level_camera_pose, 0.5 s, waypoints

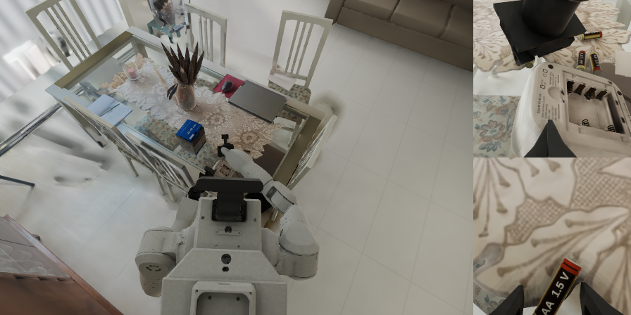R -52 1368 792, -14 88 45, 99 10 12, 41. L -103 1308 621, 46 35 82, 87 0 -49, 0. Camera 1387, 2 88 48, 100 -2 0
R487842448486588545599510512041 L474827405546535582587500451000

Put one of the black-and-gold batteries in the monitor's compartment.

R488842449485588546599511511041 L474829405545537581587500452000
